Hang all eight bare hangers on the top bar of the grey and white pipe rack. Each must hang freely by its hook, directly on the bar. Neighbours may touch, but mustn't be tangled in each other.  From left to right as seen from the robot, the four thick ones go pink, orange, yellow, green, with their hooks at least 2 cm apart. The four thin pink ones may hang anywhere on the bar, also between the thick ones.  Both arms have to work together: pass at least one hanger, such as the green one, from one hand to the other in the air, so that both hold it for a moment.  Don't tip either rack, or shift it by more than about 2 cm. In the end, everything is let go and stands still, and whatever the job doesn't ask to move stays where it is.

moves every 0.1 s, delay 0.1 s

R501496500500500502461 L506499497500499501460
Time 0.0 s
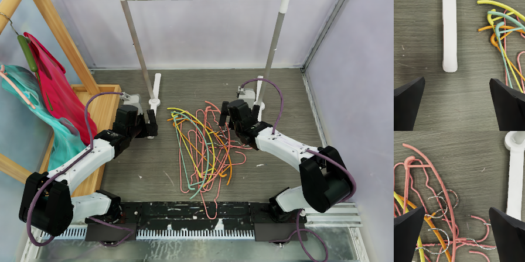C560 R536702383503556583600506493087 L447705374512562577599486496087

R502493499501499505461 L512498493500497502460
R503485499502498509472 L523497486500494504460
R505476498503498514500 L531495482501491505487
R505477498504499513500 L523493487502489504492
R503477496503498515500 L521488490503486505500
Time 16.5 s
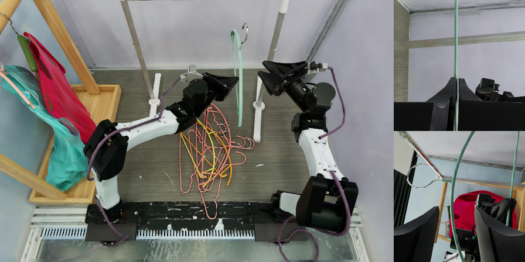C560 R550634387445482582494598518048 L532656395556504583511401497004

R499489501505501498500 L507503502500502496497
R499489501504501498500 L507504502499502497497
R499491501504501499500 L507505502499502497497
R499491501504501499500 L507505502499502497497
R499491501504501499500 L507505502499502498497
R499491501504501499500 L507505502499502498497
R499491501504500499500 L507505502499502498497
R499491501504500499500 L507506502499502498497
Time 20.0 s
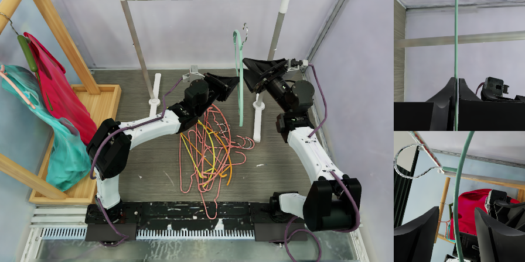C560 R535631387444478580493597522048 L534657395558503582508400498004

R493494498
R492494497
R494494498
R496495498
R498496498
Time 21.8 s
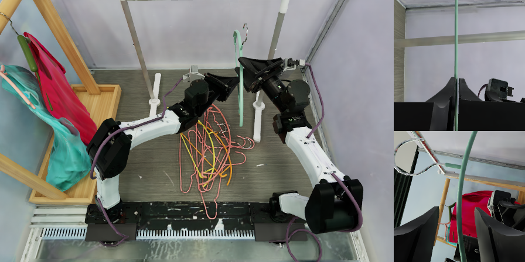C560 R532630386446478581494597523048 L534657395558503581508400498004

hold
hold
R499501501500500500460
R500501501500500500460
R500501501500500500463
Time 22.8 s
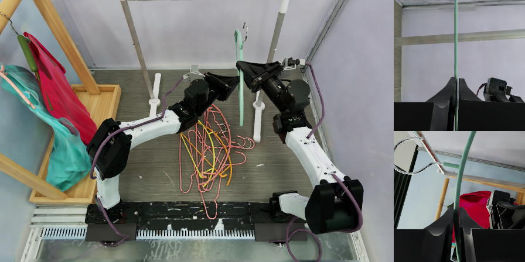C560 R531629386446477581495597524007 L535656395559502581506400497004

L499504501
L499504501
L499504501
L499504501
L499504501
L499504501
L499504501
L499503501
L499503501
L499503501
L499503501
L499503501
L499503501
L499503501
L499503501
L499503501
L499502501
L499502501
L499502501
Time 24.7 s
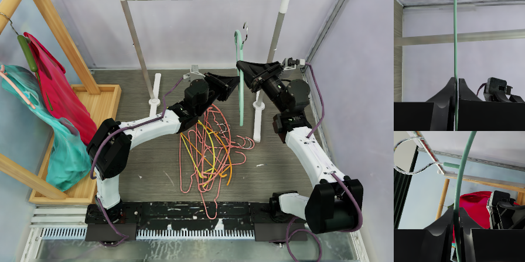C560 R532630386446478581495597523007 L535656395559502581507400497004

L499502500
L499502501
L499502501
L499502501
L499502501
L499502501500500501529
L499502500500500501529
L499501500500500500525
R501501501502502498494
R502501502502503498494 L502499497498502497500
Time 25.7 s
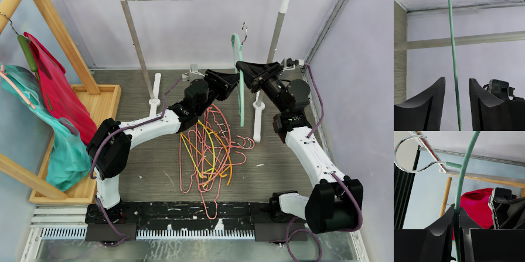C560 R531629386444478580491597521007 L534657396557502582510401496032

R502501502502503498494 L503499497498502497500
R502501502502503498494 L503499496498502497500
R502501502502502498494 L499499493498502497518
R502501502502502498494 L494499489498503497518
R501501502502502498494 L484499480498503497513
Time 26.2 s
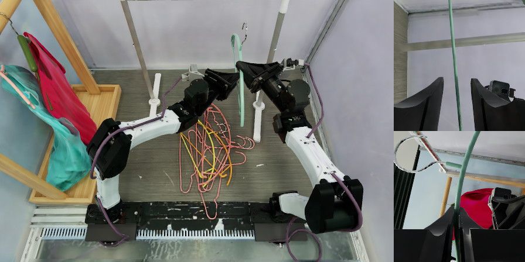C560 R531629386444478580491597521007 L533657396556503583511401496043

R501501502502503498494 L474496472498503496500
R502500502502503498494 L467484468500503494500
R504498503503504498494 L465476469502503493500
R508494500504504498494 L472477476502504493500
R511491498504504498494 L478481481502504493500
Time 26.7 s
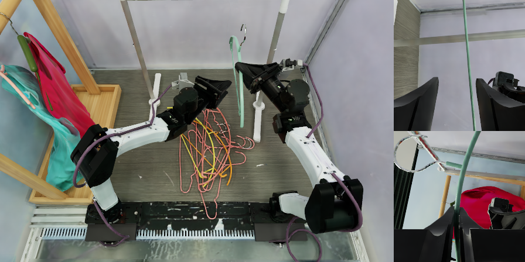C560 R530630386443479580491598520007 L523661389555507583514401499050

R519483493503503498494 L487483486501505493500
R526476487503503498494 L492485488501506493500
R532467484503502498494 L497484489501506493500
R532459483503500498494 L498484488501506493500
R526462485503499497494 L500483488501506493500
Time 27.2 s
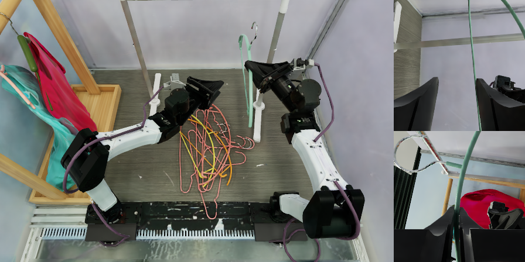C560 R539626384446479581492598520007 L518661389554507584514401499050

R523465496501499497494 L500483487501506493500
R519471504 L500483487501506493500
R518474511 L500483488501506493500
R514481518 L500483487501506493500
R509489520 L501484488501506493500
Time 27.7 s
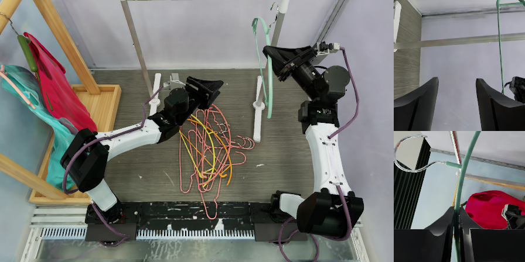C560 R548611383444476579493597524007 L518660389554507584514401499050

R505492519 L501484487501505493500
R505493515 L501484487501505493500
R505492513 L501484488501505493500
R504491511501503499494 L501484488501505493500
R504491512501503499494 L501484487501505493500
